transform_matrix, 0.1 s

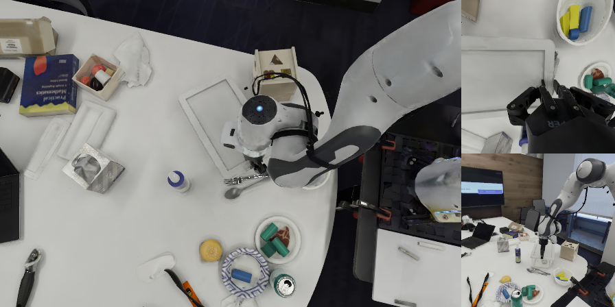R 548 15 130, -3 6 -100, -67 74 7, 27. Camera 569 233 992, 5 -26 -96, -98 -20 0
matrix: -0.745 -0.667 -0.033 0.548 -0.667 0.742 0.061 0.015 -0.016 0.067 -0.998 0.130; gripper: 0.027

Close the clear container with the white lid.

matrix: -0.745 -0.661 -0.087 0.554 -0.667 0.742 0.069 0.016 0.019 0.110 -0.994 0.149; gripper: 0.000
